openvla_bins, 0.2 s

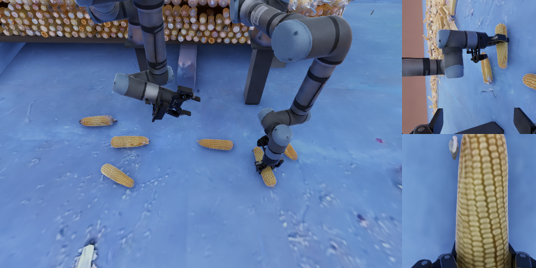R 322 186 1166, -1 61 79, 98 -16 14, 55. L -22 -110 954, 89 24 38, -45 56 70, 88. Camera 1047, 1 -61 -79

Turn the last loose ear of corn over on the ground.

128 128 129 128 128 128 255 128 128 128 128 128 128 255
